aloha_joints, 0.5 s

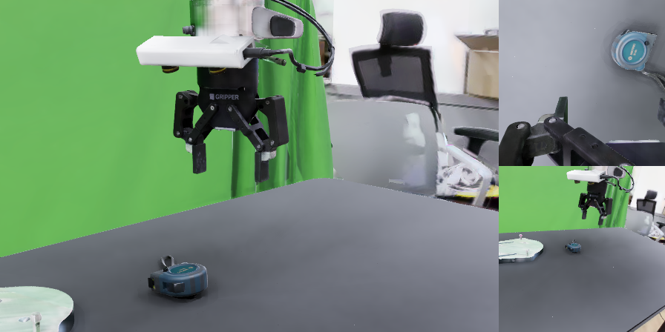R joints 3 13 -2 -126 0 140 72, 552 15 156, -1 -1 -100, 94 33 -1, 83. Camera -76 522 345, 74 -64 -21, -65 -76 0
[0.057, 0.234, -0.029, -2.200, -0.005, 2.435, 1.261, 0.99]

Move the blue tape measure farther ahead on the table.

[0.126, 0.452, -0.030, -2.061, 0.021, 2.513, 1.508, 0.99]
